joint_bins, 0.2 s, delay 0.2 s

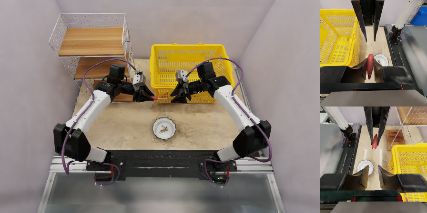R joints 21 86 80 -46 -63 -48, 270 -49 264, -7 93 -36, 100 7 -1, 33. L joints -19 81 71 -29 68 37, 271 53 268, -3 -97 -24, -100 3 3, 18. Camera -162 17 957, 48 -1 -88, 0 -100 1

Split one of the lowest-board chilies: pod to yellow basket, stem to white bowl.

136 120 118 149 137 150 100 128 128 128 128 129 128 50
